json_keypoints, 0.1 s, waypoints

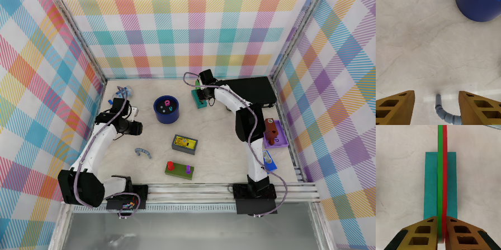R 519 -78 112, 52 17 -83, 31 -95 -1, 5. L 270 274 168, 37 -5 -93, -12 -99 0, 45. Camera -172 1 967, 50 1 -87, -1 -100 -1
{"right": {"points": [456.2, -98.8, 212.0, 515.0, -66.0, 111.9, 522.7, -89.7, 111.7]}, "left": {"points": [225.6, 279.5, 278.9, 266.1, 241.6, 167.7, 273.8, 305.8, 167.4]}}

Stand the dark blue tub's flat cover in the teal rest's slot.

{"right": {"points": [456.8, -97.3, 198.5, 516.9, -67.4, 98.5, 523.0, -86.5, 98.5]}, "left": {"points": [226.0, 280.0, 278.9, 266.4, 241.7, 167.8, 274.2, 306.2, 167.4]}}
